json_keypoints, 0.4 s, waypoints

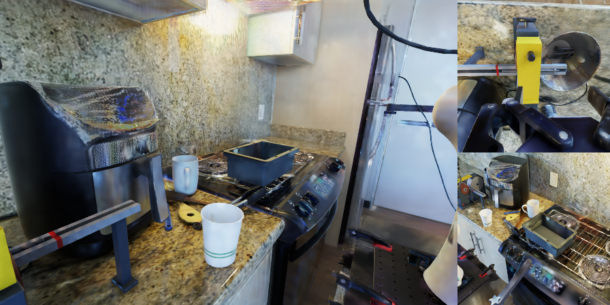R 486 558 291, 18 7 -98, -1 100 7, 86. Camera 205 535 319, 53 -81 -25, -83 -55 3
{"arm": {"points": [463.9, 549.0, 408.2, 486.1, 505.1, 286.7, 485.2, 610.4, 294.3]}}

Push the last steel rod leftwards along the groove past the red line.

{"arm": {"points": [467.0, 551.4, 415.3, 491.3, 506.8, 294.4, 490.2, 612.2, 301.5]}}
